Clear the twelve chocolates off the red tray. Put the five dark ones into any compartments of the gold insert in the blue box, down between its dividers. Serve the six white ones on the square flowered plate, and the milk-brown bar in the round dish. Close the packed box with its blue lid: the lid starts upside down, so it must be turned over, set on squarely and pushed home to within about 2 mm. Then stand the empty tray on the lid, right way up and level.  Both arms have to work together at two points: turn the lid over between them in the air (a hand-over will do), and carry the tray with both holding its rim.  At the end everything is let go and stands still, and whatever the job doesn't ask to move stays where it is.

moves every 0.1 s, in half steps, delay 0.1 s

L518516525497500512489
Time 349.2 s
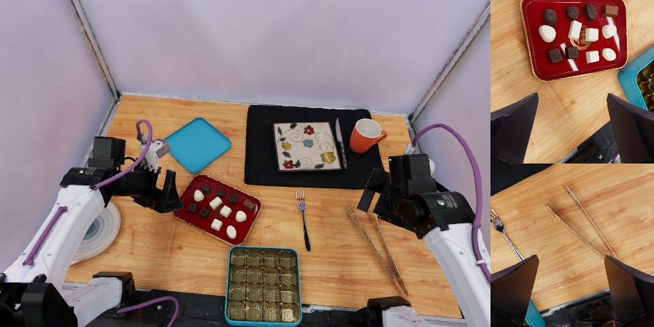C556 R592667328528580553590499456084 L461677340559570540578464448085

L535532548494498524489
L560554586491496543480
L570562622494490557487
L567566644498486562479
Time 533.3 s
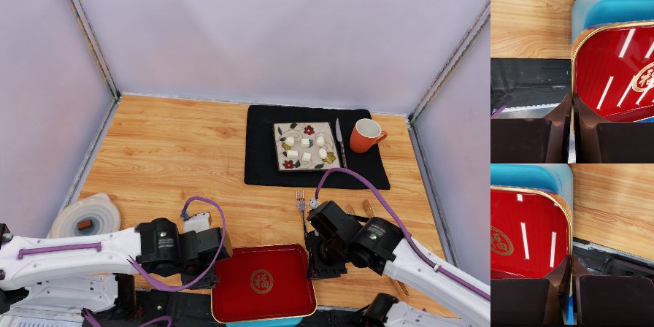C556 R547688296474595516596526507003 L490688291523596518596475508003

R498528500 L502528502
R498528498 L504528500
R498522496 L504522500
R498518496 L504518500
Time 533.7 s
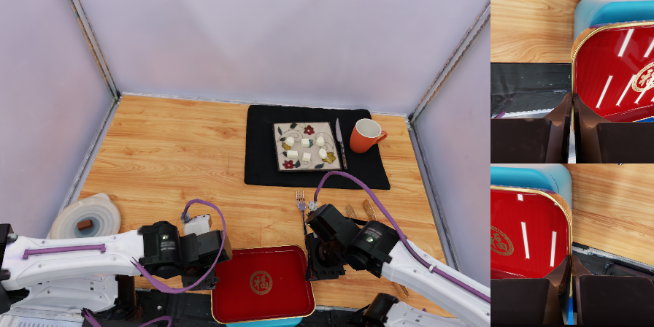C556 R547692296473595517596526507003 L490692291523595519596475508003

R500512498 L504512500
R500508498 L504510500
R500506498498500500514 L504506500502500500514
R498504496498500500511 L504504500502500500512
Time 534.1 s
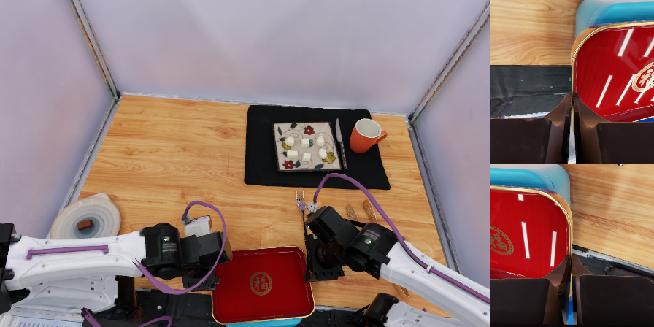C556 R547693296473595517596526507003 L490693291523595519596475508003

R498502496498500500520 L502502500502500500521
R503502492496500498510 L498502502502500500510
R517476487494500496508 L486474497500500502508
R525448484494500496500 L477446491
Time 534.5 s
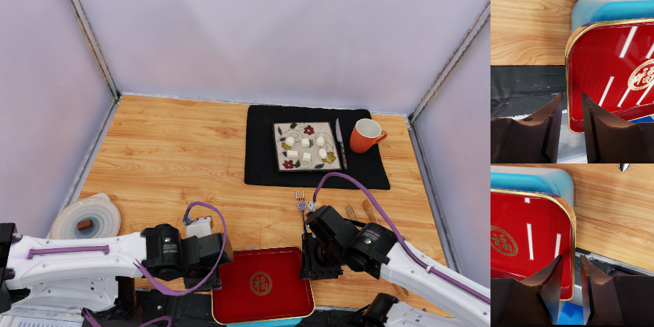C556 R546692297472594518596527508023 L491693291525595519596473509024

R545416489494500496524 L455414493500500502524
R560392498496500496524 L442388498500502502524
R570398497494498494540 L428394503500500504540
R573414487489492491525 L418412503499502510526
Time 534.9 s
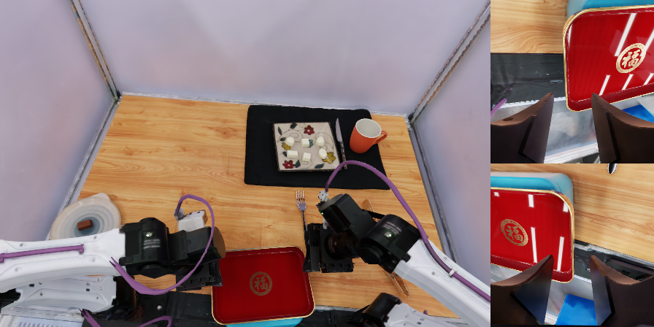C556 R552678300471593523596529504053 L488678291530593520594468509053

R552450475487488491518 L432452498497504514519
R534474468486488493500 L449478493497506516500
R516494467486488495500 L467492488495508512500
R508496473488490497500 L479496491497508510500
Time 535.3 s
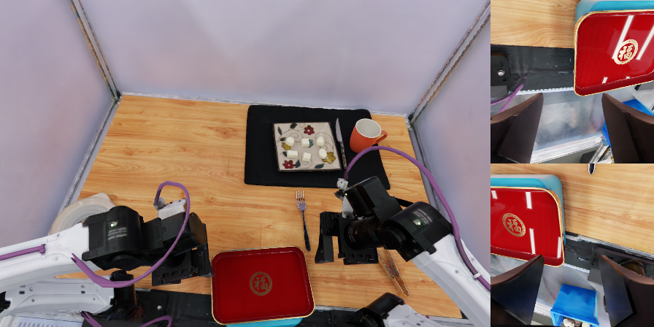C556 R558672300473594521596527505071 L481672292527594521595471510072

R505494480492492499500 L488492493496508506500
R503494484492494499500 L492490495498506504500
R503494486494496498500 L494492494498506502500
R499494492 L496494496
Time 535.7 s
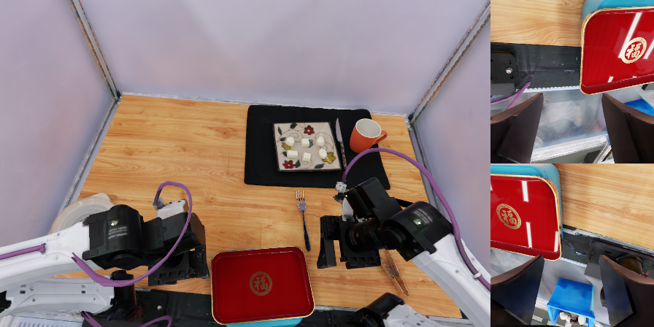C556 R558672298473595517596526507071 L480671291525595521596473508072

R500496496 L498498496
hold
hold
hold
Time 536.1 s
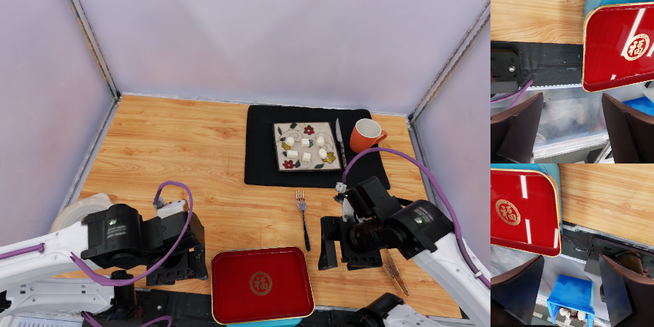C556 R558672297474595516596526507071 L479671291524595519596474507072

hold
hold
hold
hold
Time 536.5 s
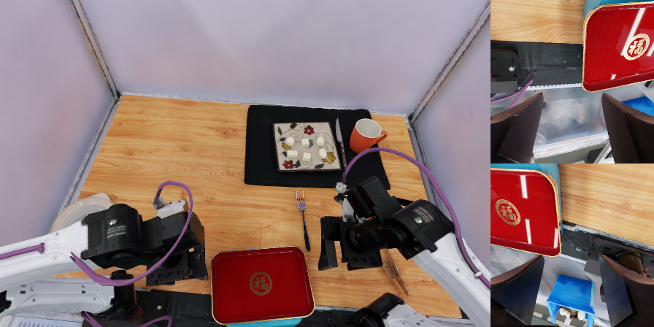C556 R558672297474595516596526507071 L479671291524595519596474507072

hold
hold
hold
hold
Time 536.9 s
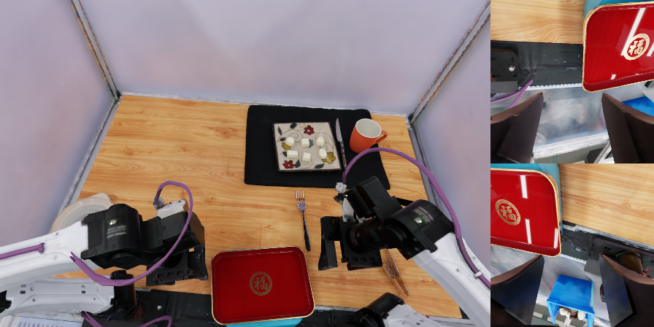C556 R558672297474595516596526507071 L479671291524595519596474507072

hold
hold
hold
hold
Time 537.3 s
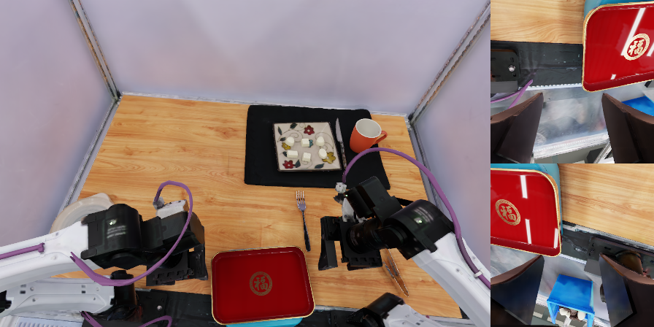C556 R558672297474595516596526507071 L479671291524595519596474507072

done
